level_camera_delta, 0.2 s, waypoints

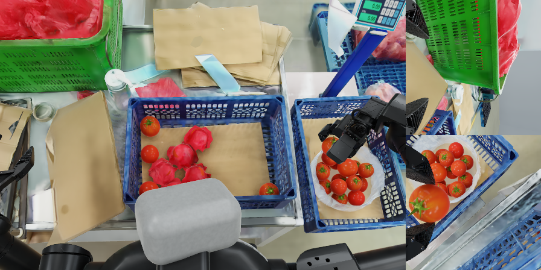R 416 1057 399, -4 100 4, -76 -6 64, 62. L -487 888 356, 33 26 91, 94 -1 -34, 92. Camera 1397, 1 92 38, 100 -1 0

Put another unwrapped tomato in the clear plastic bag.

R523528496499504499497
